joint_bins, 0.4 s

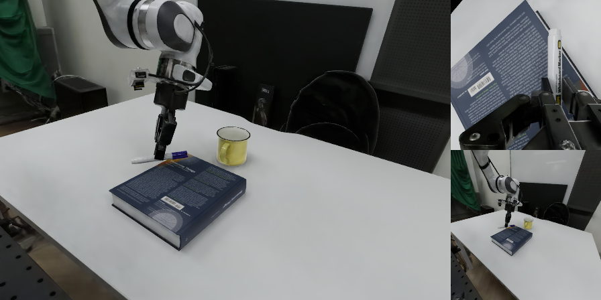R joints 27 41 -13 -107 10 120 46, 484 118 89, -44 -12 -89, 53 76 -37, 15. Camera 75 -318 429, 75 46 -48, 56 -83 7

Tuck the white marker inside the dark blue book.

147 145 129 155 98 107 120 0
